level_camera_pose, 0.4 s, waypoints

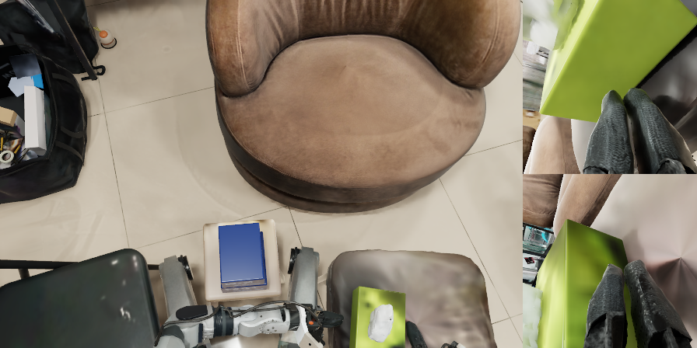R 365 1049 70, -16 35 92, 53 82 -22, 0. L 194 1053 90, 94 33 2, -27 81 -52, 0. Camera 1524, 1 92 40, 100 -1 0
R591762267484535592553582478000 L549763272594533502473581448000

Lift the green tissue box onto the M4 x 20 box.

R591762267482532593558580484000 L551762273593538500466584458000
